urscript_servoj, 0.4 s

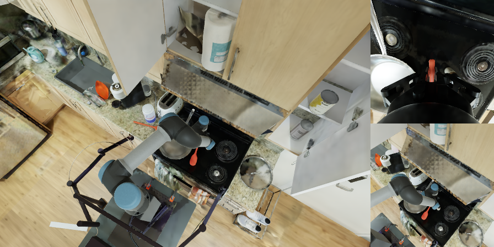R joints -196 0 62 -152 -90 -27, 724 -68 176, 0 0 -100, 18 -98 0, 16. Camera 11 -308 1825, 40 23 -89, 49 -87 0
servoj([-3.4211, -0.0042, 1.0761, -2.6458, -1.5714, -0.4647])
rq_move(207)

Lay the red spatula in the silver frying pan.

servoj([-3.3032, 0.0014, 1.0887, -2.7315, -1.5475, -0.4075])
rq_move(255)
